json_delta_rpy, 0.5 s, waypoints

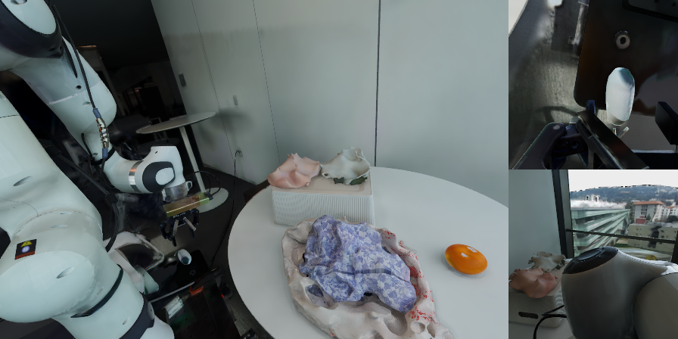R 156 287 96, -15 -7 -99, -96 -21 17, 63. Camera 193 -401 567, 36 85 -39, 87 -46 -20

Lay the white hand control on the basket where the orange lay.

{"arm": {"position": {"x": -10.6, "y": 5.6, "z": -10.0}, "rotation": {"roll": 0.2, "pitch": -1.4, "yaw": -0.9}}}
